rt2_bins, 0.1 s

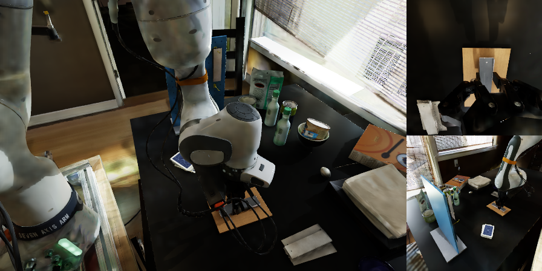R 413 -119 29, 0 0 -100, 18 98 0, 36. Camera 160 -400 626, 37 66 -65, 86 -51 -2

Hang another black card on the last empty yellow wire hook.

0 128 128 128 128 128 128 181
